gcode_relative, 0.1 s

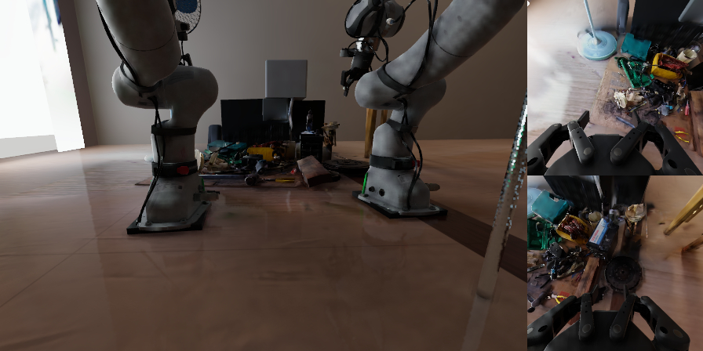R 348 -361 361, 43 2 -90, 9 -100 2, 57. L 351 391 399, 51 0 -86, 1 -100 0, 90. Camera -664 160 245, 97 -12 -23, -12 -99 0

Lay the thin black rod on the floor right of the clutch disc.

T1 G91 G1 X0.3 Y12.7 Z-7.5 A0.0 B0.8 C3.0 S27.9
